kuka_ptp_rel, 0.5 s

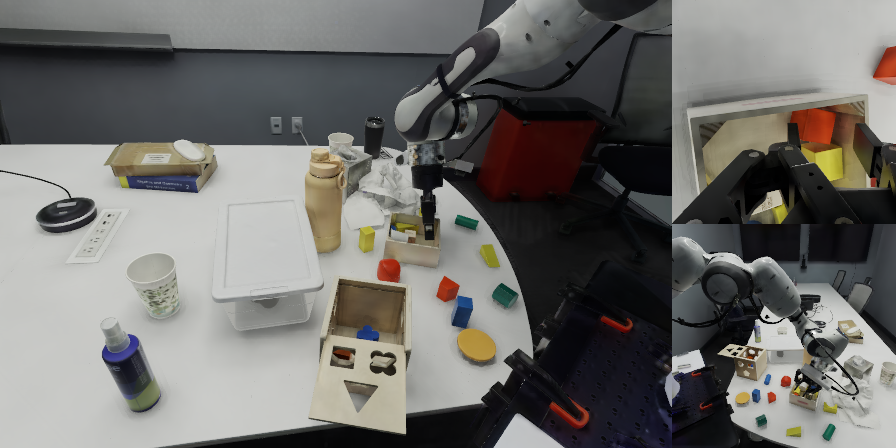R joints -29 61 9 -83 -5 117 -52, 527 -195 69, -41 23 -88, -43 80 41, 45. Camera 180 496 611, 57 -59 -58, -70 -72 4

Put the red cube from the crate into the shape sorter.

PTP_REL {A1 0.46, A2 0.20, A3 -0.36, A4 0.38, A5 0.22, A6 -0.19, A7 -0.06}
GRIP(44.3)
